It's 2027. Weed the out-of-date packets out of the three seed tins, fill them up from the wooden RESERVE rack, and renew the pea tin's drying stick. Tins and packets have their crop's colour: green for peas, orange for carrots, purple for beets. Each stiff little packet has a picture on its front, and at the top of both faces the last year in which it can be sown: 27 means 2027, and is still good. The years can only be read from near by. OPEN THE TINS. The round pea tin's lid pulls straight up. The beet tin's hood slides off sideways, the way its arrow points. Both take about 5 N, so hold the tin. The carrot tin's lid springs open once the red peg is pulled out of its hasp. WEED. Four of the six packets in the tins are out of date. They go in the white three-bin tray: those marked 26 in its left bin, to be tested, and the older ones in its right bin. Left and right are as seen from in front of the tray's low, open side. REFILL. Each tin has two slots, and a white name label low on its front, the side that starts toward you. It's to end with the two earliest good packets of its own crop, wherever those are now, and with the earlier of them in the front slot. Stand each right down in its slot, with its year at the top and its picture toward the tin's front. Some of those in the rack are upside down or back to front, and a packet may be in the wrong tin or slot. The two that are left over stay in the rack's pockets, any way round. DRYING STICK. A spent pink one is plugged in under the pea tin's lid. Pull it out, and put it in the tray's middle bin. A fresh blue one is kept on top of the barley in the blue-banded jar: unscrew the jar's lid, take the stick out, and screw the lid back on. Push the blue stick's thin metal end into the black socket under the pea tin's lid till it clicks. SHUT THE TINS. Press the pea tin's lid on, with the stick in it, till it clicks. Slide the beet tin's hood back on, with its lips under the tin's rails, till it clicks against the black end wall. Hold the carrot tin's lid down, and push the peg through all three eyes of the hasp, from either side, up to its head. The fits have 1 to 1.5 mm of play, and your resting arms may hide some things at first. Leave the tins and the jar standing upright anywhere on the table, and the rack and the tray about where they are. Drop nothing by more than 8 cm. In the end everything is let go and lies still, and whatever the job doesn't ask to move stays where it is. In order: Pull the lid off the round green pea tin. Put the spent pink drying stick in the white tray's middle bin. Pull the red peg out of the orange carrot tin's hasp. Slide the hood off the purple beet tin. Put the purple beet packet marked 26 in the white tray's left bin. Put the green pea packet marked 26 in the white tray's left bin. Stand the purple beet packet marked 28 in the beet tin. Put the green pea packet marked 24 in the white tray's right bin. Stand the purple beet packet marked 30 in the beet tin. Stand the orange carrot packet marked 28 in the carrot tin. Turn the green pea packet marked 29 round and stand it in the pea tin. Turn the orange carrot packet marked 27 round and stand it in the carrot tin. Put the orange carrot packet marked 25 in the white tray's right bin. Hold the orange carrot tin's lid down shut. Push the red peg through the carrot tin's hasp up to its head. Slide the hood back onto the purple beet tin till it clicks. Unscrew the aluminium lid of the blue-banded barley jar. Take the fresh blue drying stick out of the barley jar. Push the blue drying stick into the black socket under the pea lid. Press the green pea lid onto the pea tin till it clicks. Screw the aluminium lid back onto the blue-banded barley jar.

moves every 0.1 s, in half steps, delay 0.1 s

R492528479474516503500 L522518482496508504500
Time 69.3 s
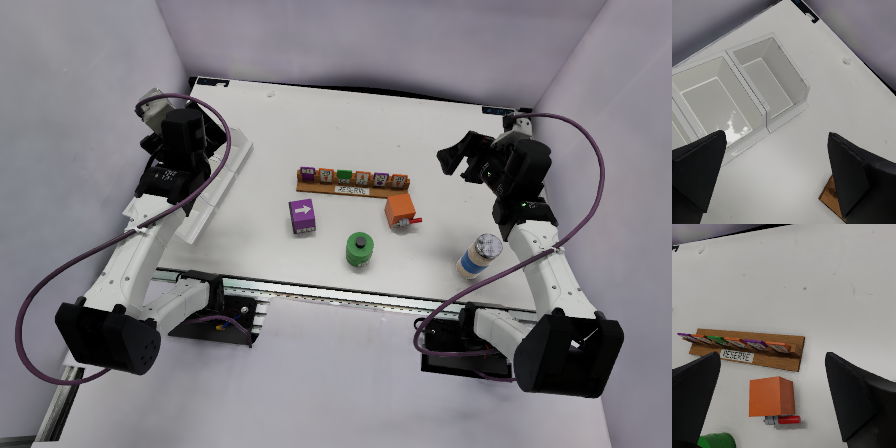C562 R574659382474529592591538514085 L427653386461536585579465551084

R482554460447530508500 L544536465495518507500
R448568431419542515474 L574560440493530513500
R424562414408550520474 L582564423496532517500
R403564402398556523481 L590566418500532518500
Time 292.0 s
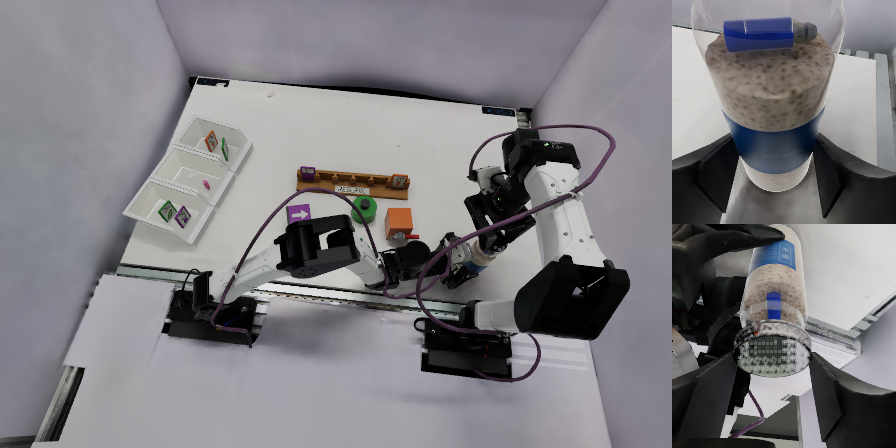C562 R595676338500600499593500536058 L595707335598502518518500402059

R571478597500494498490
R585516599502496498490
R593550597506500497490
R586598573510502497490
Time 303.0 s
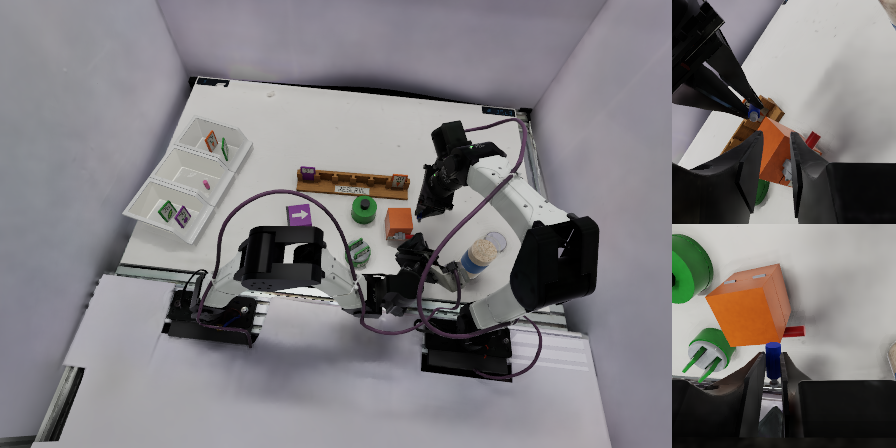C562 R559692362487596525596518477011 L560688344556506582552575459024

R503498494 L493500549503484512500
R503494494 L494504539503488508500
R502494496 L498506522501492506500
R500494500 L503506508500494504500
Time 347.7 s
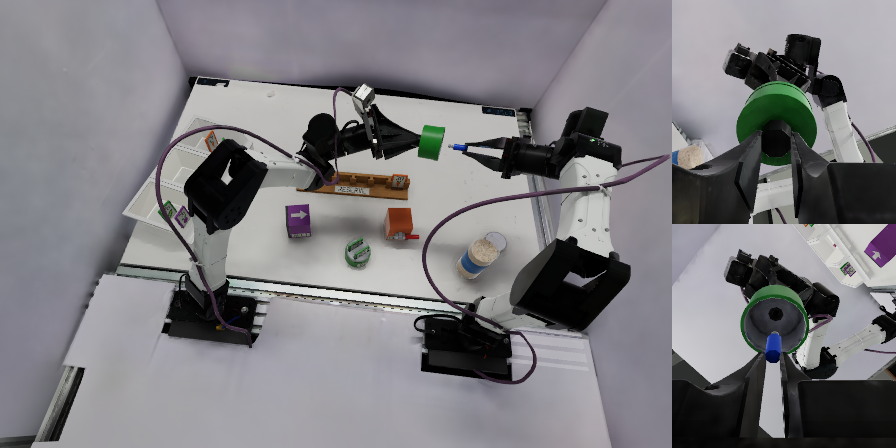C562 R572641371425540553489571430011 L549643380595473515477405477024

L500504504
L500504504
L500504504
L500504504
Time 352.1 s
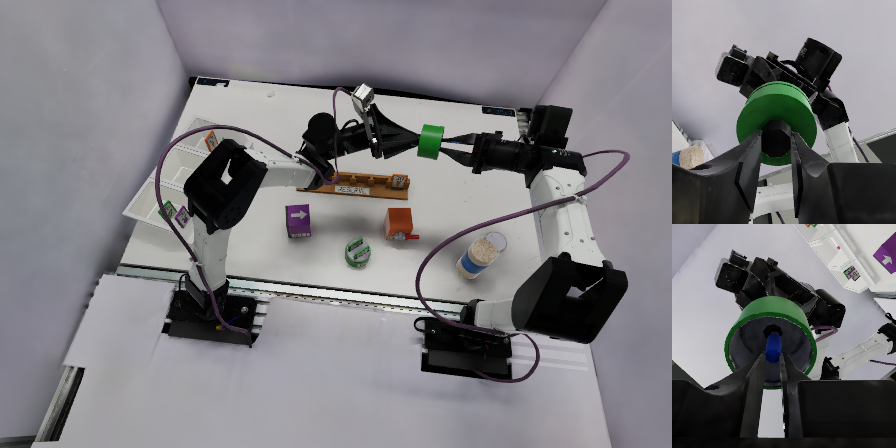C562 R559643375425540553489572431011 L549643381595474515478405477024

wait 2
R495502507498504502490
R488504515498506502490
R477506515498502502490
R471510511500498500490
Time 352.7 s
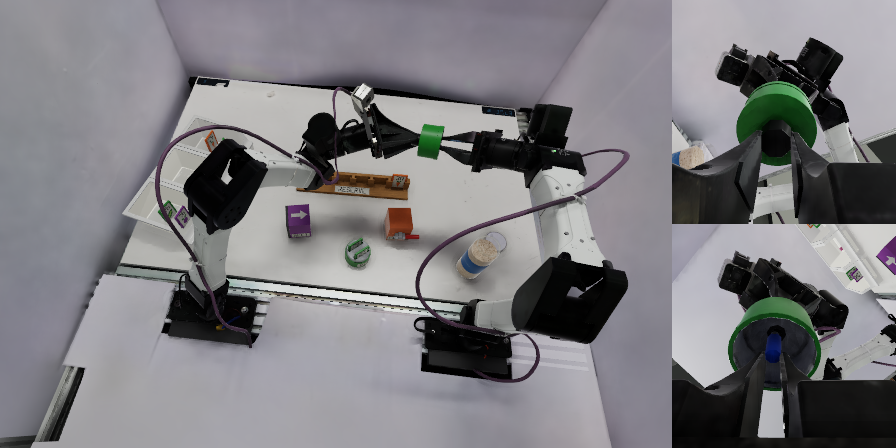C562 R558642376426540554488571431011 L549643381595473516477405477024

R477512507 L502504496
R484512504 L502506498
R490512501 L504508496
R490512501 L504506496
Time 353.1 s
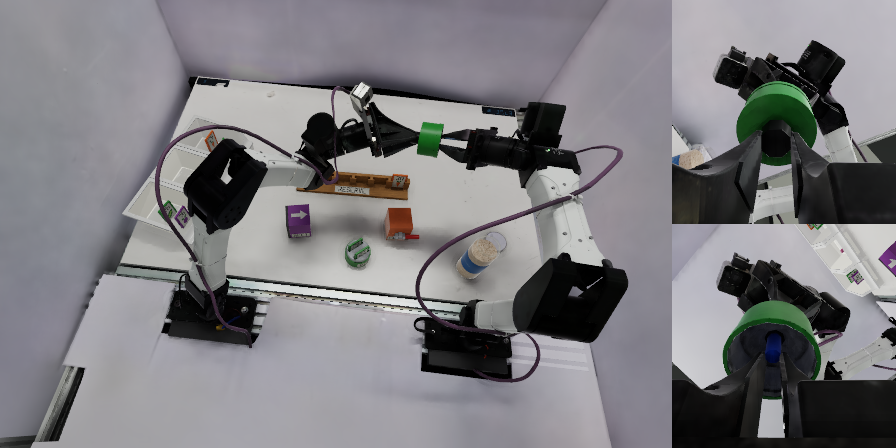C562 R556642377426540554489572432011 L549642381595472516477406476024

R490512501 L504506496
R490512501 L504506496
R490512499 L503506494
R492508499 L503504494
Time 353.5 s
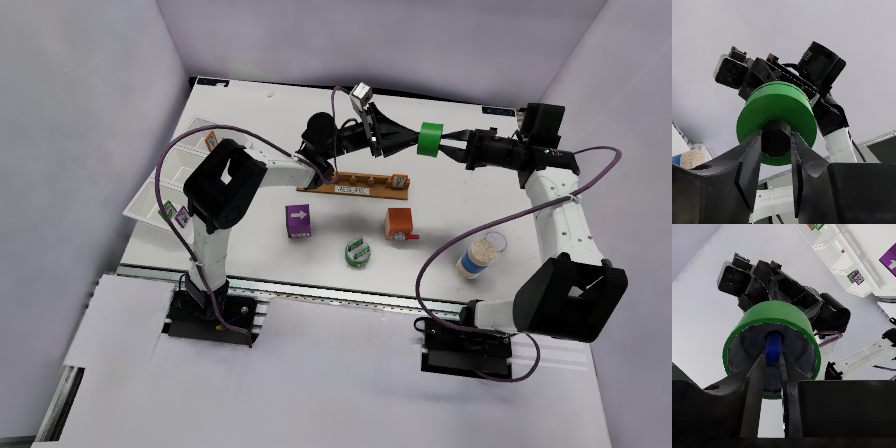C562 R556643377426539555488572432011 L549643382595474517478405477024

R492506497 L503502492
R492506497 L503500492
R492506497 L503500492
R492506497498496502514 L503502492
R492506497498496502514 L503502492
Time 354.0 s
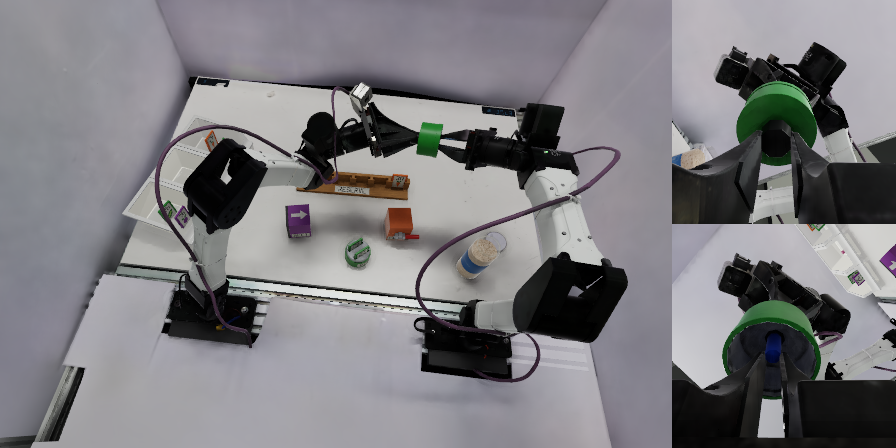C562 R556643378426539555488572432011 L549643382595474517478405477024

R492506497498496502513 L503500492
R500506498
R530498479504492500500
R558496458508484497500
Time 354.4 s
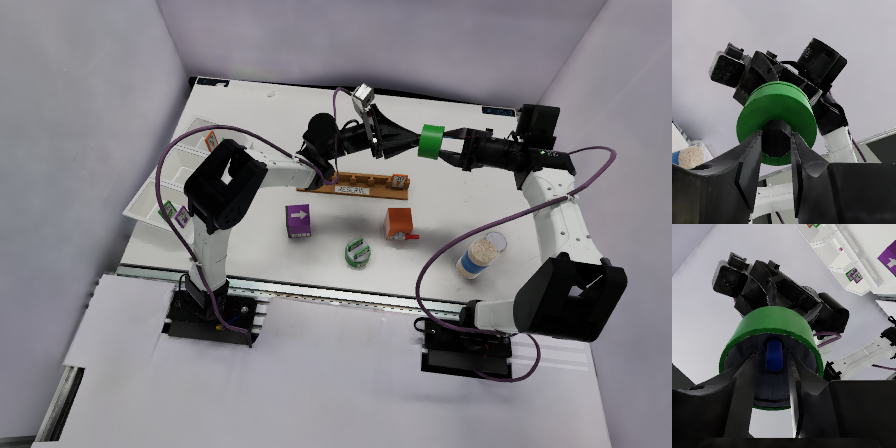C562 R555644377425539553490572432023 L549643380595474515477405478024

R584490463502492500500
R598484477494506503500 L497498508
R565490483490506503500 L493496511
R530496483490500503500 L493496511
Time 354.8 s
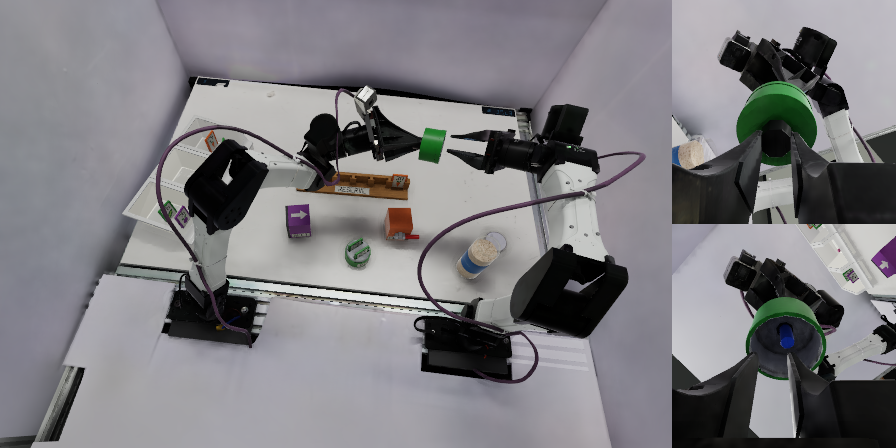C562 R568641375426538555488574434023 L550644379596475513478405478024

R508500483492498503500 L495496509
R503498488494498503500 L497496506
R505498491 L487534493527490525490
R505498493 L476572480554482552490
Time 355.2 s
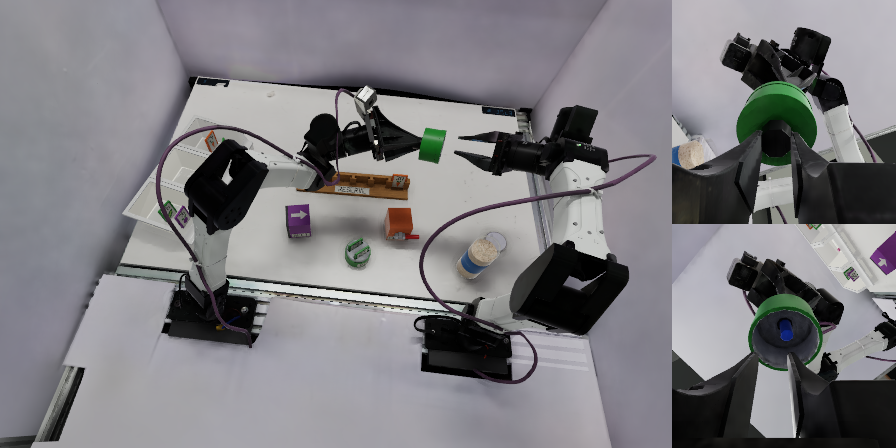C562 R568642373425539554489573432023 L550645379596476513479405476024

R505498493 L458594464564482575490
R504498496 L442582448569488583490
R504500500 L434564445568494585490
R504502502 L428576445564496590490
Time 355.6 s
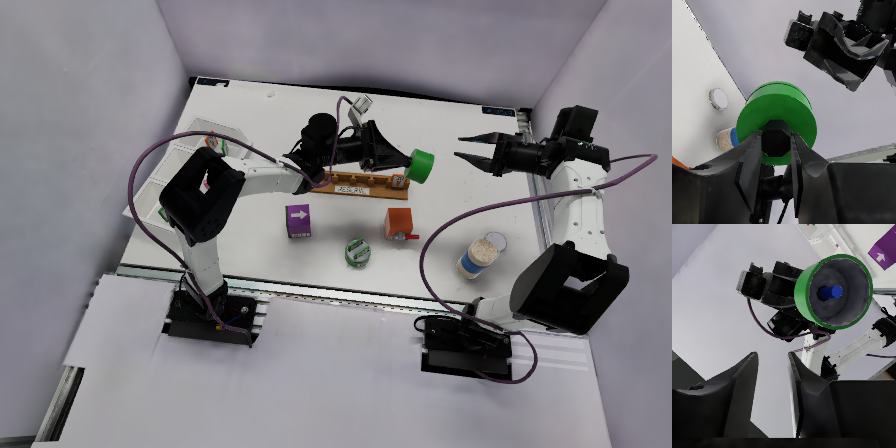C562 R568641372424539553489572431023 L543656374598505519514415449024

R504500502 L427600438557504596490
L420614430551510603490
L412612427550518607490
L408592428552522609490
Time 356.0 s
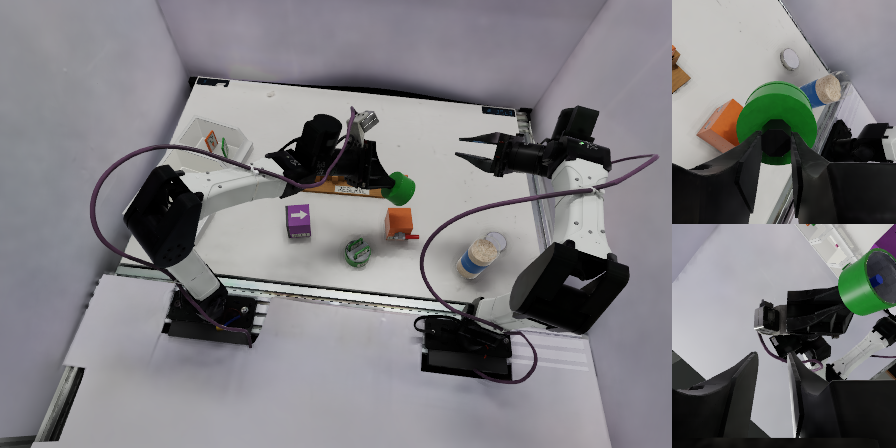C562 R569641372425539553488571431023 L535671365588543522544445429024

L414564427549530601490
L420550426544538594490
L426542430533540583490
L431542435524540574490
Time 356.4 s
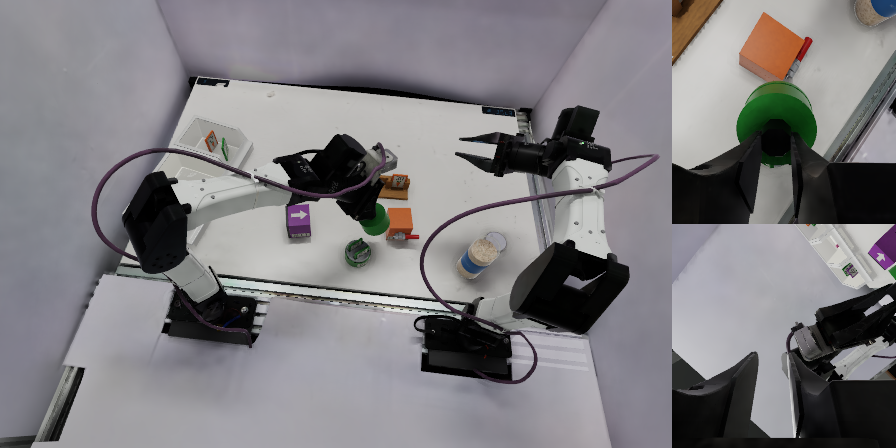C562 R569641372425539553488571431023 L526680352565573520546484412024

L447542441515534561490
L460542444506528552490
L472526463502518536490
L482506480500510520490
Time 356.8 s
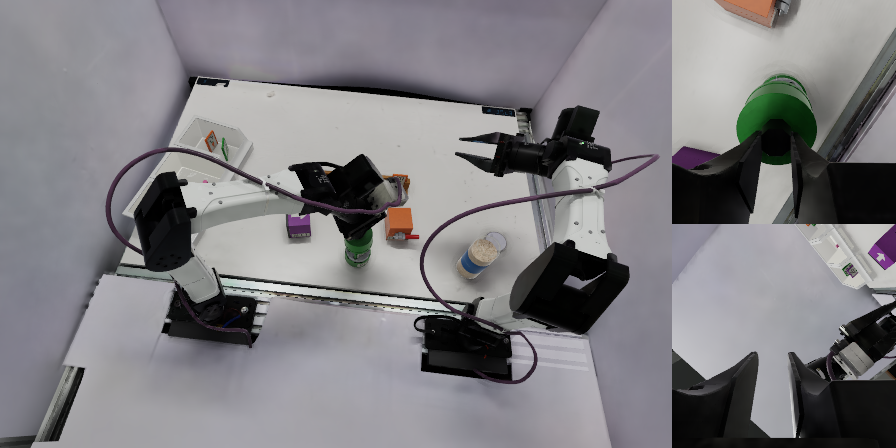C562 R569641372425539553488571431024 L521687343547587515532499405024

L487492493501502510490
L492488497
L496486498
L496486498
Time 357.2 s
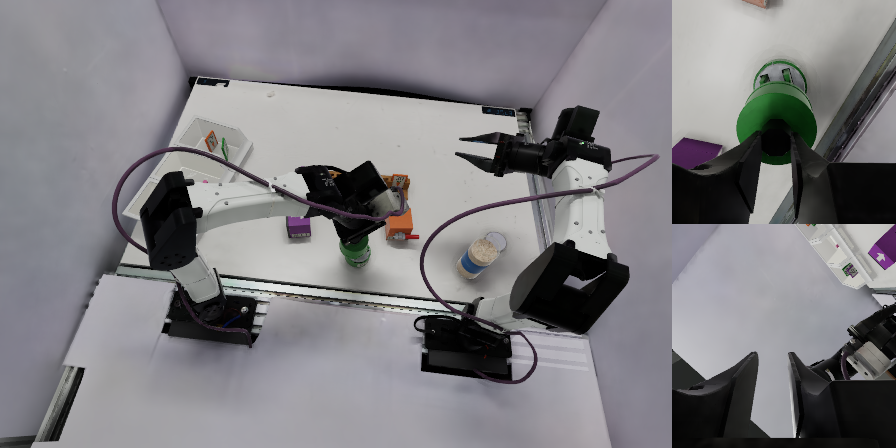C562 R569641372425539553488571431024 L520688343544589515531501405024

L498488498
L498494496
L498498496
hold
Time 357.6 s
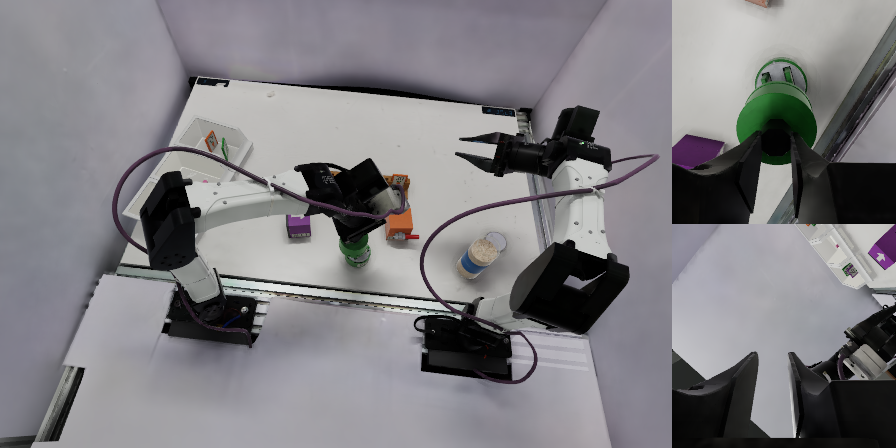C562 R569641372425539553488571431024 L519686343543589515531501405024

hold
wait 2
L513504505
L523506510502498496490
L530510513
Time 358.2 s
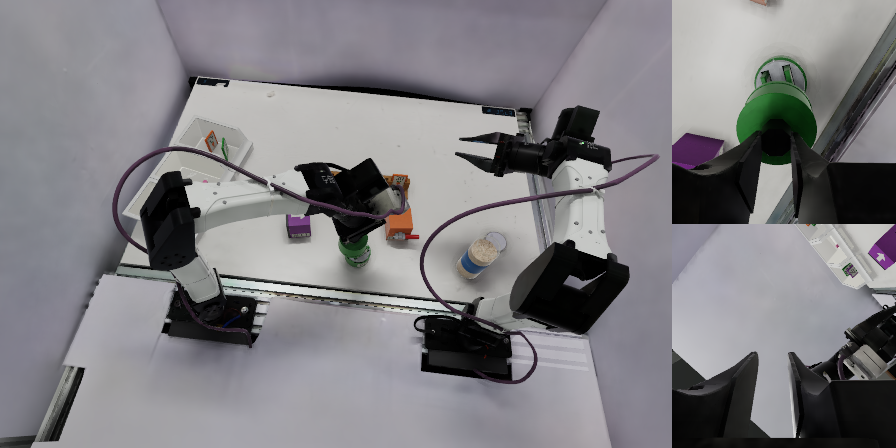C562 R569641372425539553488571431024 L520686343543589515531501405024

L532516513
L527510511
L523504508
L517500506
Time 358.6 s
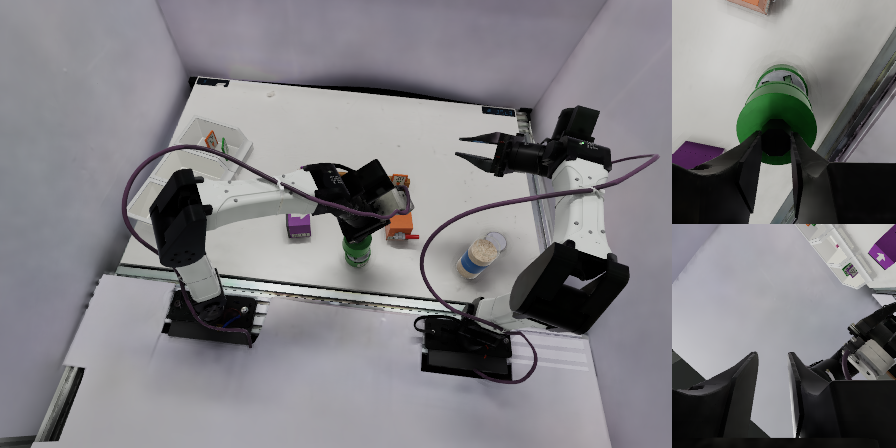C562 R569641372425539553488571431024 L522688344542589515531501405024

L515498504
L513498505
L511498505
L511500505
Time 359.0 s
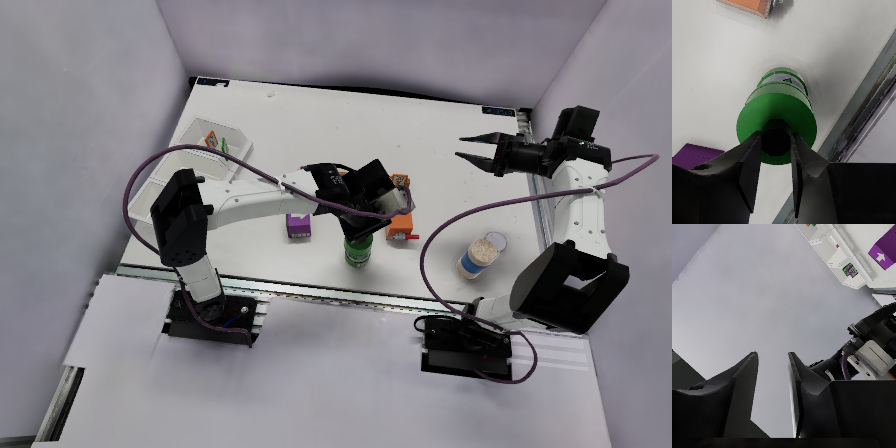C562 R569641373425539553488571431024 L523688344544589516531501405024

L508500503
L504502502
hold
hold
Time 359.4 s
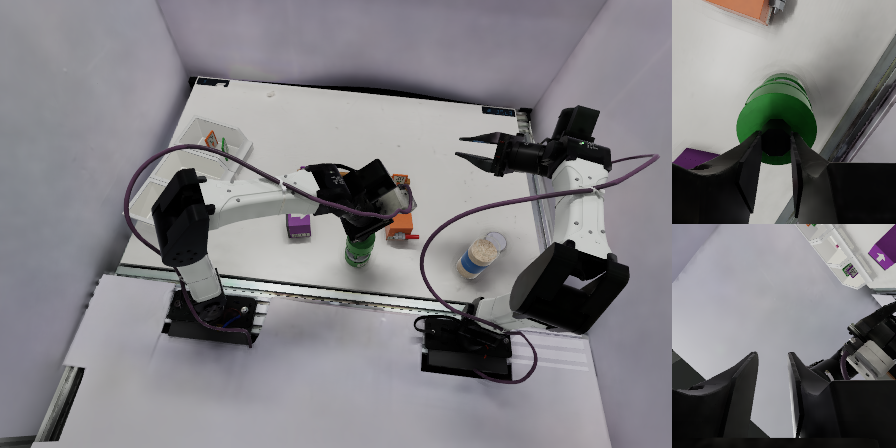C562 R569641373425539553488571431024 L524688345545588516532501405024

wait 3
L502514502
L504528504500500498490
L504530504
L498538500
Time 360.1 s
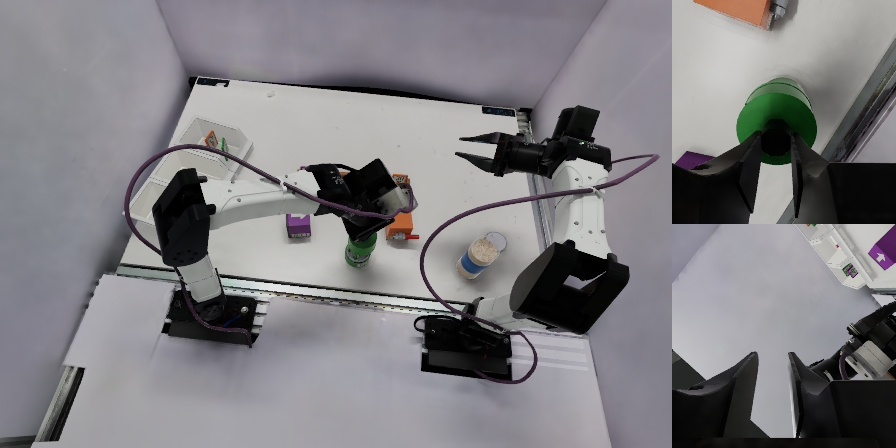C562 R569641373425539553488571431024 L526688346547587517532501405024

L490544497
L485546496497500506490
L485546496497500506490
L485546496497500508490
